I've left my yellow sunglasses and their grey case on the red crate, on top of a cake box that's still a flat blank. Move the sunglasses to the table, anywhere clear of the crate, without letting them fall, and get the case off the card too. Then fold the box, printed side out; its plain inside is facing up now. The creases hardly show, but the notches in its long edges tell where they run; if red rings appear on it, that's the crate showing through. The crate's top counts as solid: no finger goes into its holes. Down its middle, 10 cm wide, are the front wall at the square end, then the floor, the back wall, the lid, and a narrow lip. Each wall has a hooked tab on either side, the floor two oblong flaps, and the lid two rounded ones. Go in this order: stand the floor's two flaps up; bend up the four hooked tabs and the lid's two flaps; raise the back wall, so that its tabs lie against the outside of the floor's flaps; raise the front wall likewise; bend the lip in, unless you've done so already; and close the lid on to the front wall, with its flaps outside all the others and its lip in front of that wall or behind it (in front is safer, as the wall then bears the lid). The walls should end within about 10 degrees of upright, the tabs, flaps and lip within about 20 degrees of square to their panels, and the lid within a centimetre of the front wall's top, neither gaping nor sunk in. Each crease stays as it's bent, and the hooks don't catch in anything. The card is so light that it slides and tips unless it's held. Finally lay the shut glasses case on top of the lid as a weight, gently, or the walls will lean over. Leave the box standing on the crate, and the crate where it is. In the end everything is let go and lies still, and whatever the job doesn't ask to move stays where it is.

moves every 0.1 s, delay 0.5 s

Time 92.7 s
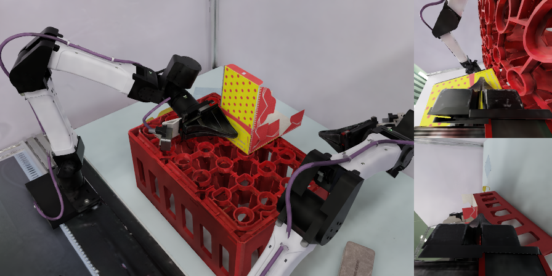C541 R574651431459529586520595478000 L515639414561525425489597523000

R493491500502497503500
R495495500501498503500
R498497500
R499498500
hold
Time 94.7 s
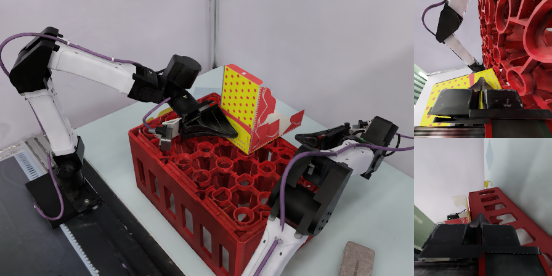C541 R558659443450525583513597479000 L515639414561525425489597523000

R504452498513504499500
R500447495514502498500
R498445493514501498500
R495449490511500497500
R493454489509500497500
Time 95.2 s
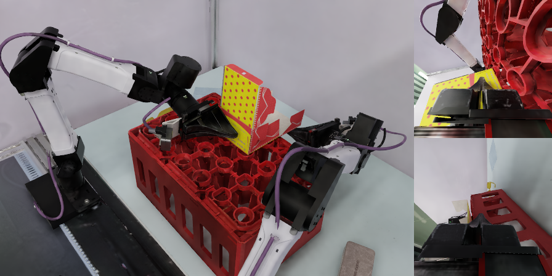C541 R557658446451519585506598482000 L515639414561525425489597523000

R491458487506500497500
R489461486506500496500
R488464484505500496500
R486468483504500496500
R486472483503500497500
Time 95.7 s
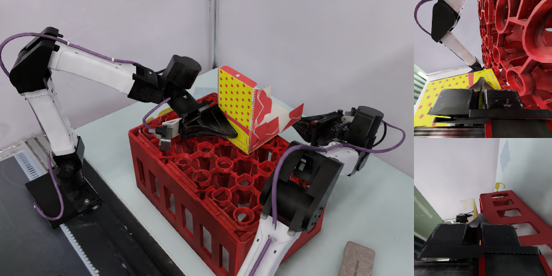C541 R555647445449511585504599490000 L515639414561525425489597523000

R486477484503500497500
R488481486503500497500
R489484488502501497500
R489485490503501497500
R489485490503501497500
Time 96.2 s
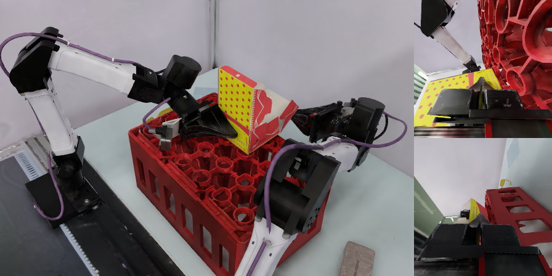C541 R551639441447509584505600493000 L515639414561525425489597523000

R489484491503501496500
R490483491504501496500
R491483492504502496500
R492485492504502496500
R494486494504502496500
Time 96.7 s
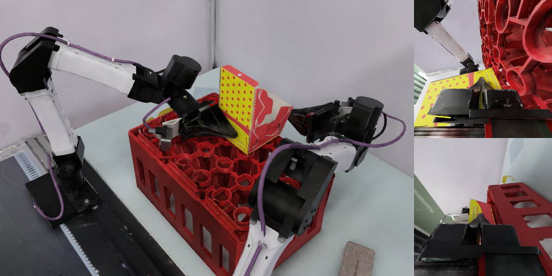C541 R548638438446509584504600492000 L515639414561525425489597523000

R495486496504502495500
R496486497504502496500
R496486496504502496500
R496486496504502496500
R497487497504502496500
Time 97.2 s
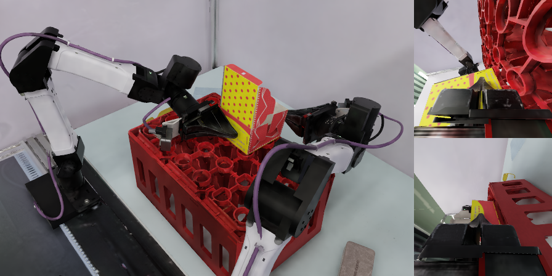C541 R547637436446509583504600492000 L515639414561525425489597523000

R499490500503502496500
R501497502502502498500
R503504503
R503506503
R503506502
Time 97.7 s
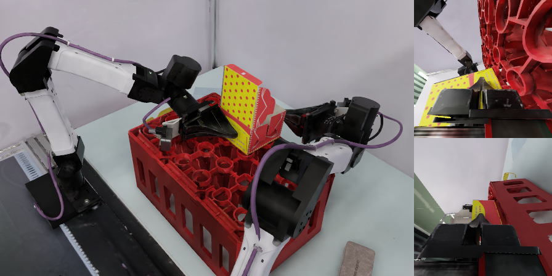C541 R545634435446508584506600495000 L515639414561525425489597523000

R503506502
R502506501
R502505501
R502505501
R502504501
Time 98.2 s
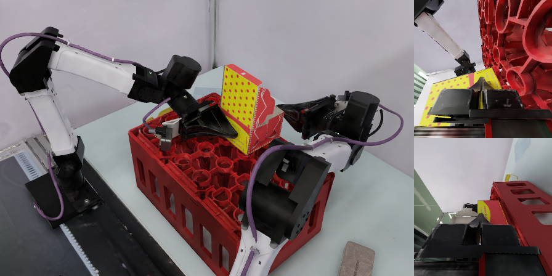C541 R545632435447507584509600497000 L515639414561525425489597523000

R501504501
R516503498498501499514 L495492498497497503500
R531502496498501498506 L491485496494494507500
R539500495499501497505 L488480495492492509500
R538501480499502491500 L487474495490491511500
R527505465498502487506 L490474497489490513500
R515506459498501485507 L494478500489490514500
R510502454499501483513 L498472502488490514500
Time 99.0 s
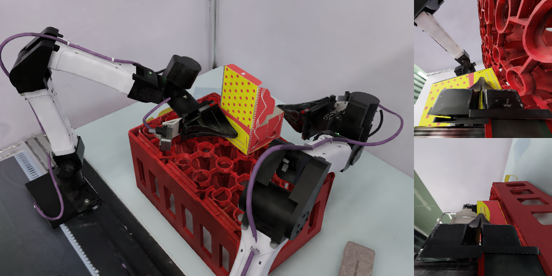C541 R549633435448509585509599495006 L515638414563525426487597521000

R508493451500502480509 L499466504488489513500
R507485452502502478506 L499465504488490512500
R508485450502503476509 L498464504488490511500
R509488450501503476509 L497465504487490512500
R509492453501502478506 L497468504488490512500
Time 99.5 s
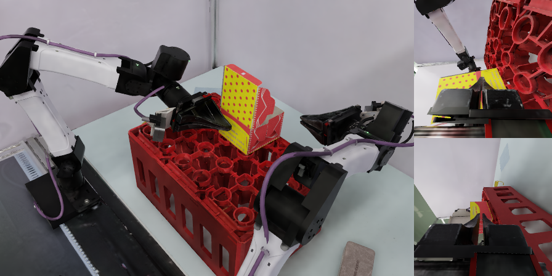C541 R561640427455519587518598488010 L512631413566525430474596510000

R509496452500502479509 L497466503487490512500
R509499451499502479508 L497467503487489512500
R507499453499503480506 L497469503487490512500
R507498452499503480509 L498470504487490513500
R507497452499503479508 L499472504487490514500
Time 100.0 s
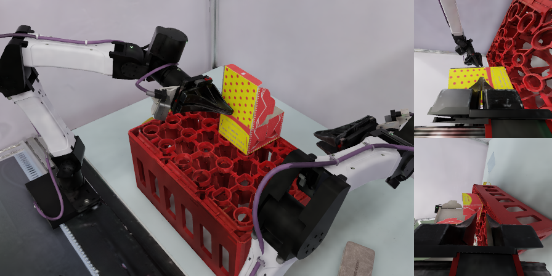C541 R567639410466529589540590485024 L513620415571525435462592494000

R507496455499502480506 L500476504488490514500
R508497455499502479509 L505486507487490514500
R509498455499502479508 L509495509486491514500
R507499457499502480506 L513500511485492513500
R508501456499503479509 L516502514484491513500
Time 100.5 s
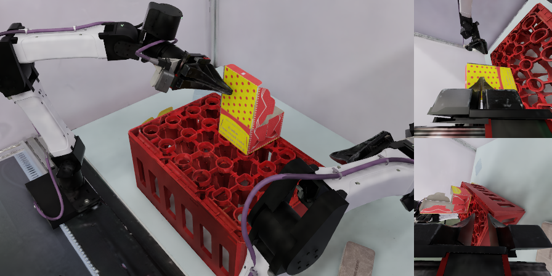C541 R574641392481539590559578479039 L513607417576524440454585475000

R508504457499503478508 L517500517483490512500
R506503464499502480506 L515496515485491509500
R508509468499502477509 L515496515485491509500
R510516472499503474508 L516498515484491509500
R507514478499502478506 L514495513486492507500
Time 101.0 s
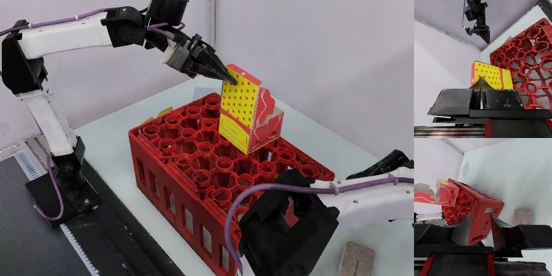C541 R579644377495544589572564472049 L516606419577528443445574461000

R510518484499503477508 L514498513486492507500
R512520489500503475508 L514497512485492506500
R509525491500503476506 L514495512486492505500
R510527493500504475509 L514495512486492504500
R515525497500504474508 L514495511487492504500
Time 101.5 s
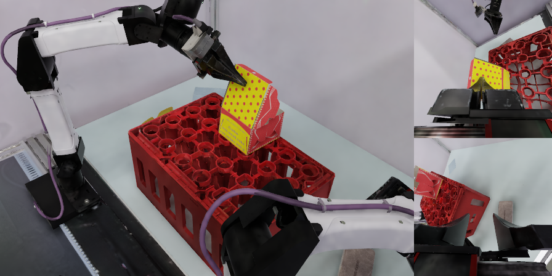C541 R580653364509548587580548465063 L522610425579529447441557443000

R515527499500504473506 L514495511486492503500
R515515501501503478500 L512492510489494501500
R515514502501504478508 L512493510489493501500
R515514504501504477508 L511495509490493501500
R511520504501504479506 L511497508489493502500
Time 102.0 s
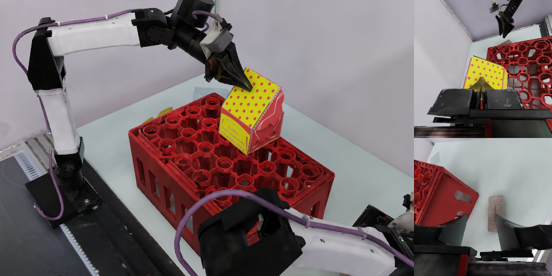C541 R580668361522548585586531460078 L526615428580531449440540431000

R511518503501503481500 L511500509490494502500
R515505504502502485500 L511506511488492504500
R514497504502501489500 L511510511487492505500
R510491504502500492500 L510513510486492505500
R506492503501500495500 L509513509487492505500
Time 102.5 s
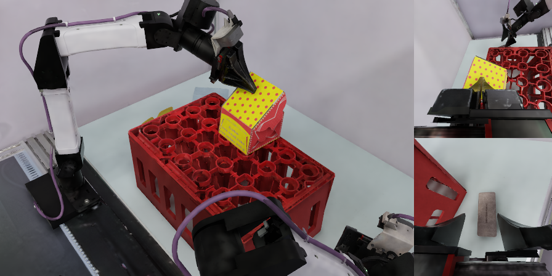C541 R580683360536545582589511455085 L529616430582529451444526422000

R502496503 L508511508489493504500
R500497503 L507506507491494503500
R500498503 L507505506492494502500
L506506507492494502500
L506507507494495501500
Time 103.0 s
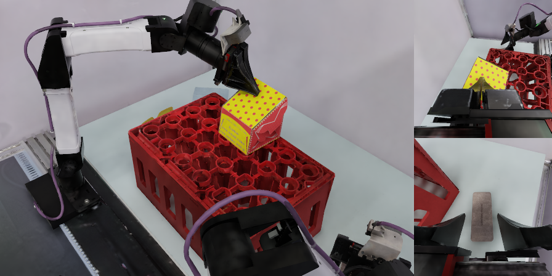C541 R584684360542540581588502453085 L531621432583529453448511415000

L506505507497496500500
L506501506499497499500
L505499506
L505499505
L505499505
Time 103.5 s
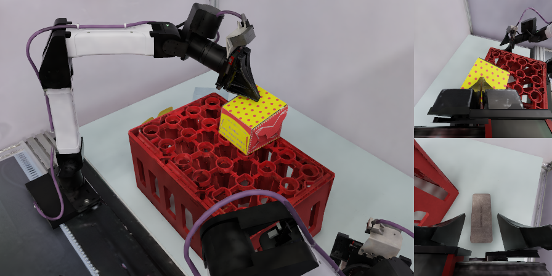C541 R584684360542540581588501453085 L532624432584529454452500412000

L505499505
L504499504
L503499504
L501498502
L500498501
